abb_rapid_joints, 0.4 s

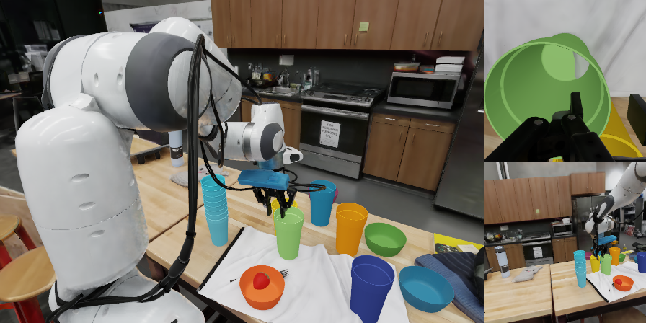R joints 3 0 -1 -132 -8 132 4, 512 -4 140, -1 -10 -100, -4 99 -10, 41. Camera -131 -300 660, 76 48 -43, 51 -86 -5
MoveAbsJ [2.8,0.1,-1.2,-131.8,-7.8,132.5,3.9], vmax, fine, tool0;
g_MoveTo 41.3;

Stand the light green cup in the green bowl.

MoveAbsJ [2.7,-0.4,-1.3,-133.5,-8.0,133.8,4.2], vmax, fine, tool0;
g_MoveTo 0.0;
